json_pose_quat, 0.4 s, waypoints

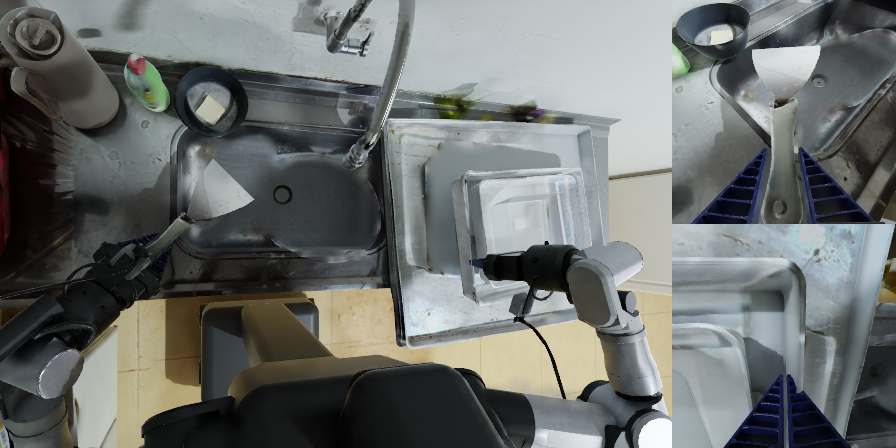R 232 -392 148, -10 15 -98, -8 99 15, 6. L 282 279 80, 59 -56 -58, -69 -73 0, 34. Camera 304 191 897, 2 -31 -95, 0 -95 31
{"right": {"position": [0.232, -0.392, 0.148], "rotation": [0.045, 0.042, -0.995, -0.076], "gripper": 0.006}, "left": {"position": [0.282, 0.279, 0.080], "rotation": [0.170, 0.827, -0.330, 0.423], "gripper": 0.034}}

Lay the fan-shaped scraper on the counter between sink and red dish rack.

{"right": {"rotation": [0.045, 0.042, -0.995, -0.075], "gripper": 0.000}, "left": {"position": [0.295, 0.353, 0.063], "rotation": [0.110, 0.854, -0.199, 0.467], "gripper": 0.000}}
